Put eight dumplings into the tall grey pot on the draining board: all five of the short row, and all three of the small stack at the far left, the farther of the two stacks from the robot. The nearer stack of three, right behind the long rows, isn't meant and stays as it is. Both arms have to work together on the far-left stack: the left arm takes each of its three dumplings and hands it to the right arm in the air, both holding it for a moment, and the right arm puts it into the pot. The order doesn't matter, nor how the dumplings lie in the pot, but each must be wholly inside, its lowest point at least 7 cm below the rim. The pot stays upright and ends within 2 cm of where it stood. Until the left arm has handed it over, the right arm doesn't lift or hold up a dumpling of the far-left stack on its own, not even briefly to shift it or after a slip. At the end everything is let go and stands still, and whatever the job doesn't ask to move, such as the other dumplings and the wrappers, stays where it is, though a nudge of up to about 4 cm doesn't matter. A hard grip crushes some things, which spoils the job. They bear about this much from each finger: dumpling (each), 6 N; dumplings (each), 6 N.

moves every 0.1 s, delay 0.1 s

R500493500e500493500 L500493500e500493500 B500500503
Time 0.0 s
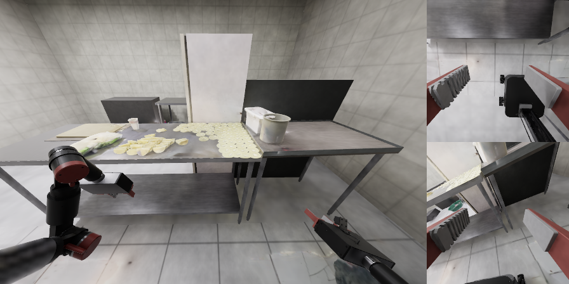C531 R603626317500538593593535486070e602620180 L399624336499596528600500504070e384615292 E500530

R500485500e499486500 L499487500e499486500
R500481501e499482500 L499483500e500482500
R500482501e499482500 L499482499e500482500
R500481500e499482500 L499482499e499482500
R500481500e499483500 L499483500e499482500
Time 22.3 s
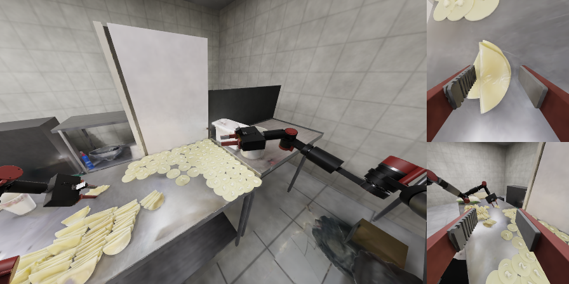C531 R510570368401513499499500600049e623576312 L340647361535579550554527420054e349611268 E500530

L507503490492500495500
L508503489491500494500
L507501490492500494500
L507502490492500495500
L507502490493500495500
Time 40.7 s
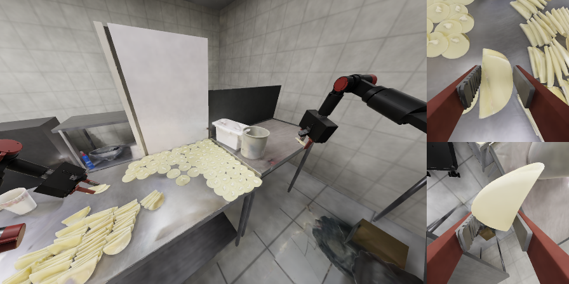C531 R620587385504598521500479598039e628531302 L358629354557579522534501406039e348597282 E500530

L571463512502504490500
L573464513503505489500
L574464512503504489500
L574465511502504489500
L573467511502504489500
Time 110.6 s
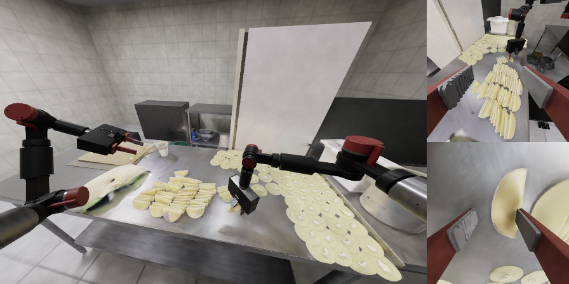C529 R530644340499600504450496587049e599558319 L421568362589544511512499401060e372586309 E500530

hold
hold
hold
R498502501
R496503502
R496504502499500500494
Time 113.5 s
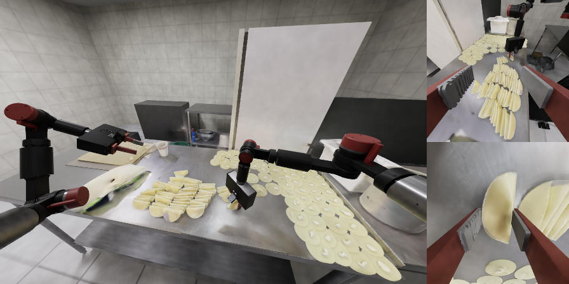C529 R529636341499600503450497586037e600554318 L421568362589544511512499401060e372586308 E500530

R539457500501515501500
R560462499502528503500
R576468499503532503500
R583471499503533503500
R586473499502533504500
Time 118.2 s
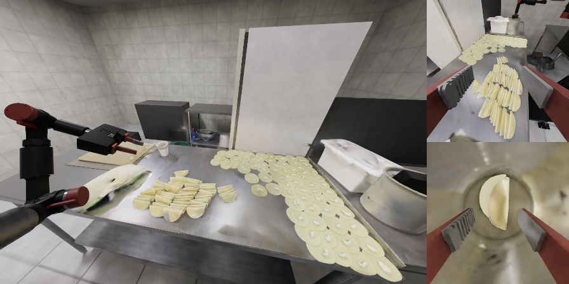C529 R710624338506599514590501456056e667549268 L421568362589544510512499401060e372586309 E500530

R498429497502500498500
R489429498504498498500
R480431500506495497500
R451458504505483495500
R425484507502472494500
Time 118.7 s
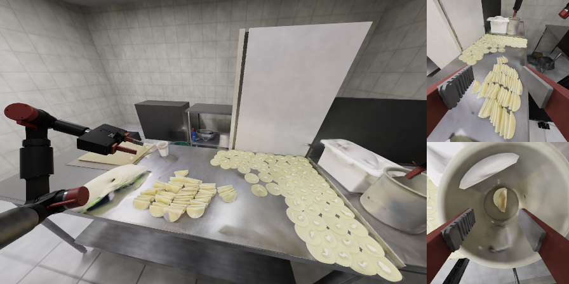C529 R702589337509597521593499463056e667539263 L421568362589544510512499401060e372586309 E500530

R416499506500469494500
R416503507500471494500
R417508507500471495500
R415511507500470494500
R415515508500470494500
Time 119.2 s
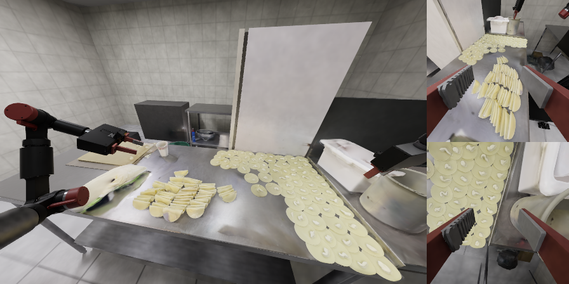C529 R657589341507596526598488518056e668540258 L421568362589544510512499401060e372586309 E500530

R415518508500470494500
R415520508500470494500
R415521508500470494500
R415521507500470494500
R415521507500470494500
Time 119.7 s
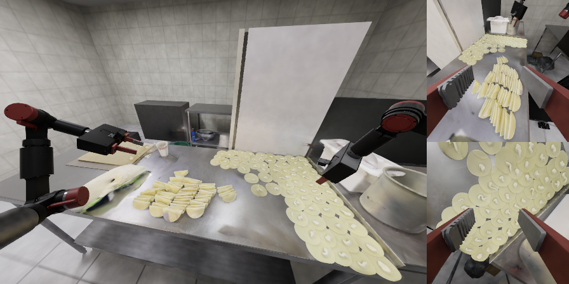C529 R607600346502596529568478570056e657536278 L421568362589544510512499401060e372586309 E500530

R417520508500471494500
R415521508500470494500e450493552
R414522507500470494500e443496549
R414521507500471494500
R416521507500471495500
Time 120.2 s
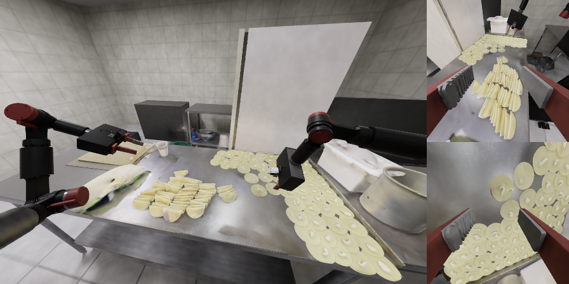C529 R563612350496596528518473595056e631535303 L421568362589544511512499401060e372586309 E500530

R414522506500470494500
R421522505500473495500
R428522504500475495500
R452529503500484497500
R471535501500492499500
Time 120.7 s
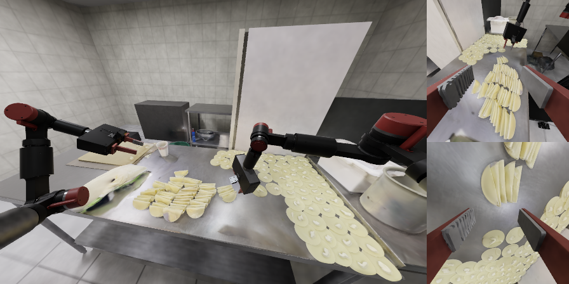C529 R524624353491596526471473592056e602542317 L420568362589544511512499401060e372586308 E500530

R488529501500496499500
R495519499
R499509500
R500502500
hold
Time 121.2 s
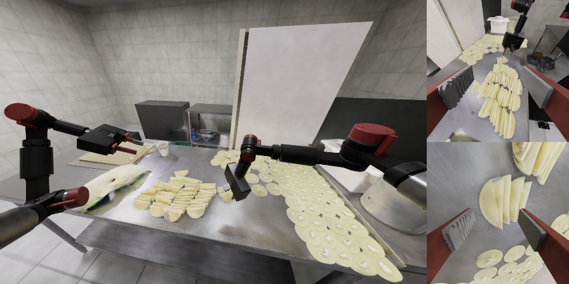C529 R522633354491596525468473591056e596549318 L421568362589544511512499401060e372586309 E500530

hold
R500509501500497500500
R500518501501494500500
R501519500501495500500
R501517500
R501513499
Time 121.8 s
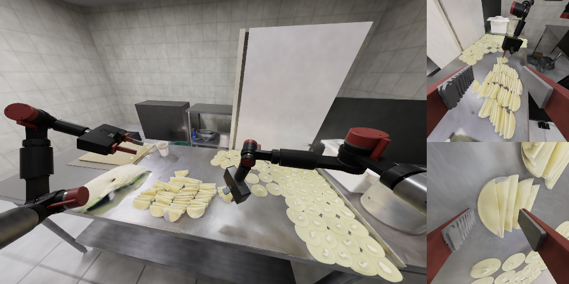C529 R521639354490596526463472589056e597552319 L421568362589544511512499401060e372586309 E500530

R500511499
R501506497499499500500
R503502494498499500500
R504502491495500498500
R505503489491500496500
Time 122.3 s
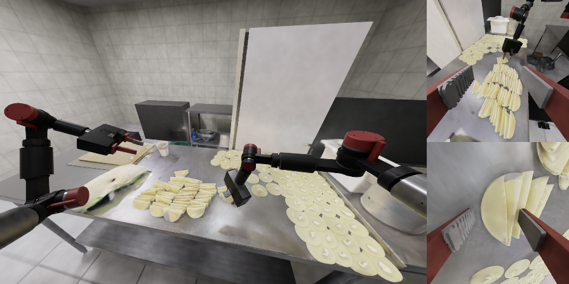C529 R523643353490597524462474589056e597554319 L421568362589544511512499401060e372586309 E500530

R505504489489500495500
R504504489489501495500
R503502491492501497500
R502501491495500498500
R503503493496500498500
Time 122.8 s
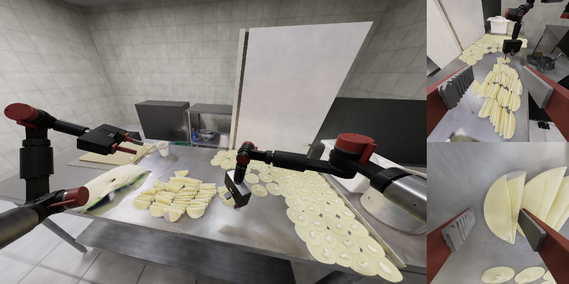C529 R525644347497600508461492592056e593556319 L421568362589544511512499401060e372586309 E500530

R502503495497500499500
R503501493
R504500490
R505501489
R506501489
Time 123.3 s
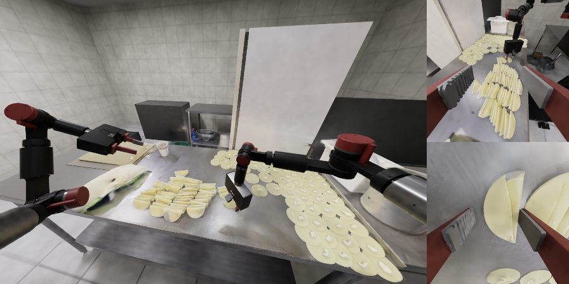C529 R526645344498600505461495592056e593556319 L421568362589544511512499401060e372586309 E500530

R503498493
R501496498
R499496504
R497497508
R498499505
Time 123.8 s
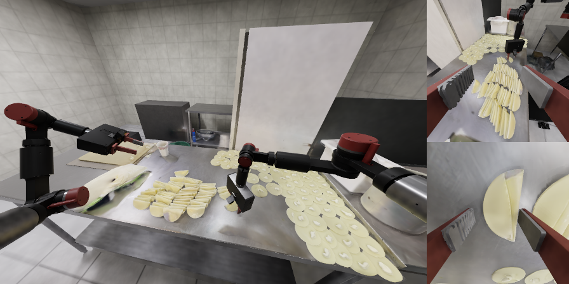C529 R527644343499600504461496592056e595556319 L421568362589544511512499401060e372586309 E500530

hold
hold
hold
R499501499499499499500
R497503499
R497504499500498500494
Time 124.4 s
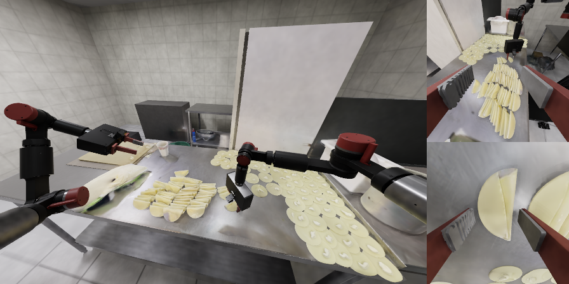C529 R527644343499600503460497592056e593556319 L421568362589544511512499401060e372586309 E500530

R497504498500498500494
R498503499
R499502499
R500501500500500500491
R500501500500500500492
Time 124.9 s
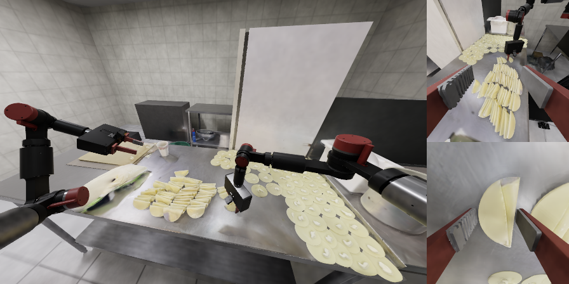C529 R525645342499600503459497591048e592557319 L421568362589544511512499401060e372586309 E500530

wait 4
R500499500
hold
R500499500
R500498500
R500496500
R500495500
R500497500
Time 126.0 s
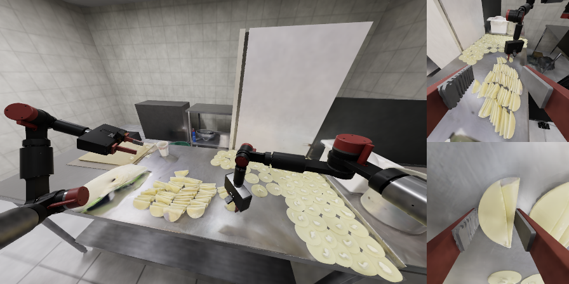C529 R525645342499600503459497591044e592556319 L421568362589544511512499401060e372586309 E500530

hold
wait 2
R500489500
R501479500
R507466501
R514457500
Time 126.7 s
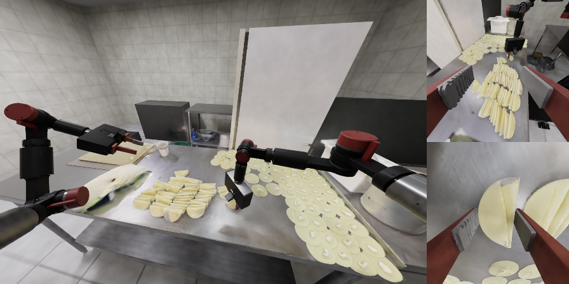C529 R526638342500600503458497591044e595553319 L421568362589544511512499401060e372586309 E500530

R537457500501514501500
R557462499502526503500
R574468499503530503500
R581473499502530503500
R585474498502531503500
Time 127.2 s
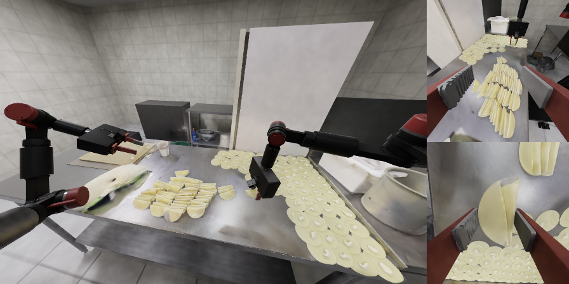C529 R557617341497600507500493600044e623539309 L421568362589544511512499401060e372586309 E500530

R585474498503532503500
R584474498503531503500
R584474497503531503500
R584474497503532504500
R584474497503532504500
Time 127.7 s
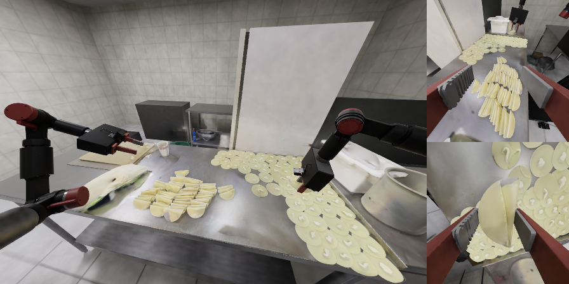C529 R597605340498599513551490586044e652535287 L421568362589544510512499401060e372586309 E500530

R583474497502531503500
R584474497502531503500
R584475497503532504500
R584477496503533504500
R585481496503533503500
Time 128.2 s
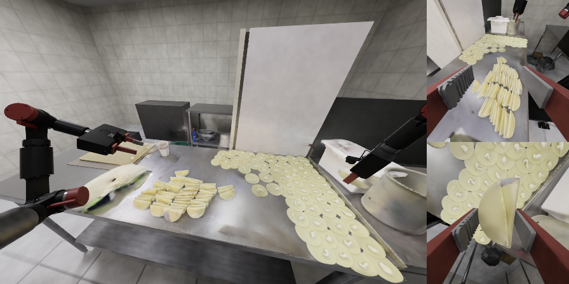C529 R642591339500598518590492542044e666537264 L421568362589544510512499401060e372586309 E500530

R586484496503532503500
R586489496502532503500
R585494496502531503500
R581499496503531504500
R575503497503531503500
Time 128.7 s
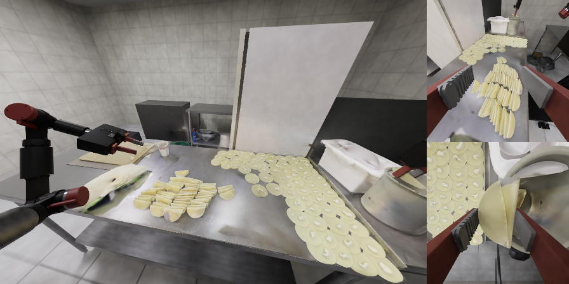C529 R688585337507598520598497482044e668538258 L421568362589544510512499401060e372586309 E500530

R552521498499520502500
R533537499496511503500
R516542501496505503500
R504541502497501502500
R501539502497500501500
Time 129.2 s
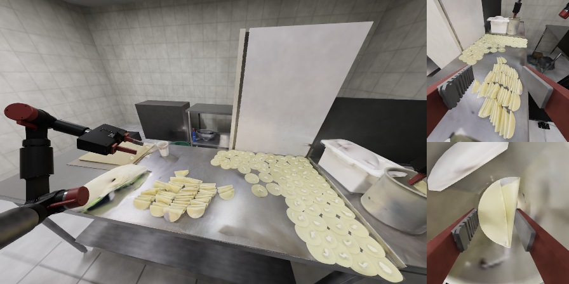C529 R709602337507599515590501456043e666541267 L421568362589544511512499401060e372586309 E500530

R502538502
R501538503
R501539502499500500500
R502541501
R501541501
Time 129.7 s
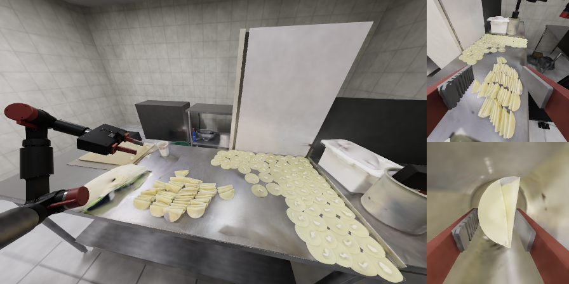C529 R710623338507599513590500456043e666548269 L421568362589544510512499401060e372586309 E500530

R501531501
R500520500
R500509500
R500503500
hold
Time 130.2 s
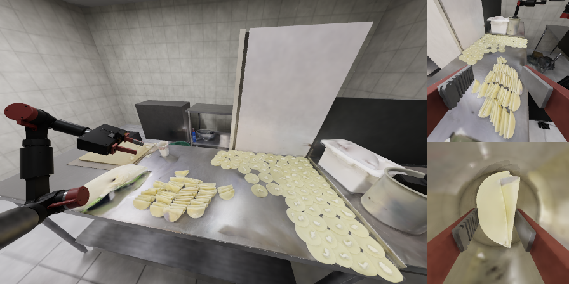C529 R710633338507599513590500456043e667552269 L421568362589544510512499401060e372586309 E500530

hold
R500499500500500501509
R500499500500500500509
R500500500500500500505
hold
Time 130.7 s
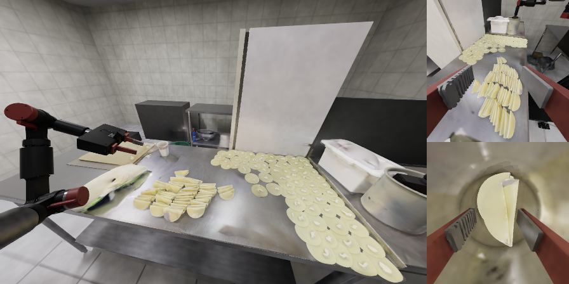C529 R710632339506599513590500456052e667552270 L421568362589544511512499401060e372586309 E500530

hold
hold
R500490499
R499479499
R499459498
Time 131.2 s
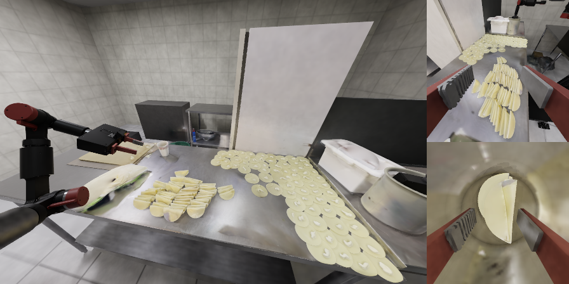C529 R710630338506599513590501456052e666550269 L421568362589544510512499401060e372586309 E500530

R498444497
R498434498503500499500
R498429498504500498500
R483433499505494497500
R467440502505489496500
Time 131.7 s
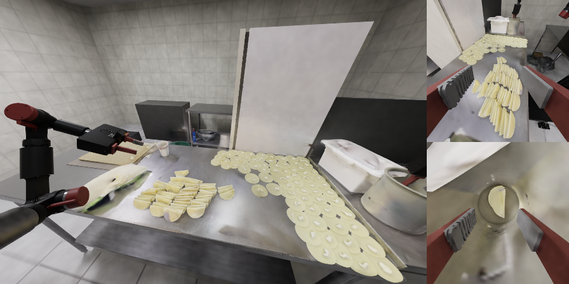C529 R708598337508598517591500458052e666541266 L421568362589544510512499401060e372586309 E500530

R443468505503480496500
R423492508501471496500
R416502508500469495500
R415505509500471495500
R415509509499470495500
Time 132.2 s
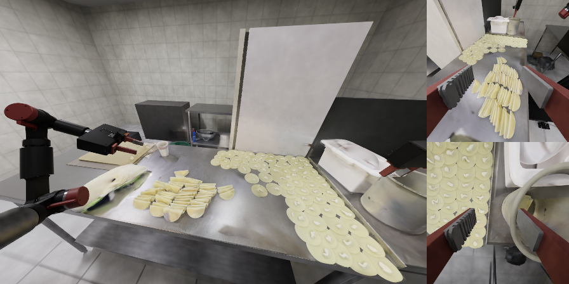C529 R668587341507597524599492506052e668539259 L421568362589544510512499401060e372586309 E500530

R416513509499469495500
R416516509500469495500
R416519509500469495500
R416520510500469495500
R418520509499470495500
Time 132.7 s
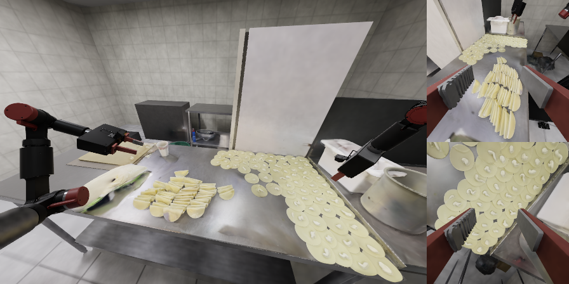C529 R623596346501596526579483559052e661536272 L421568362589544510512499401060e372586309 E500530

R415521509499470494500
R415521509500470494500
R415521509500469495500
R415521509499470495500
R415521509499470495500e441500547
